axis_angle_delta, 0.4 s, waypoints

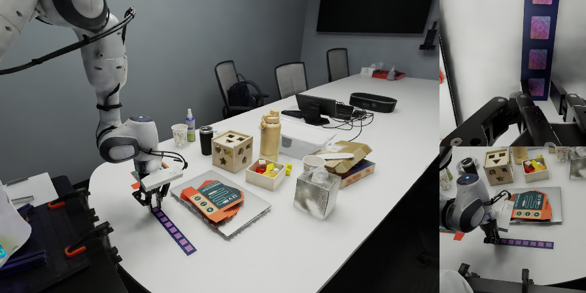R 413 74 20, 0 0 -100, -100 0 0, 30. Camera 123 -661 629, 57 69 -44, 77 -64 -2

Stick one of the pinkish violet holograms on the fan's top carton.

position: 0.1 -0.1 -0.6; rotation: 0.50 -0.07 0.87 0.4; gripper: 3.0
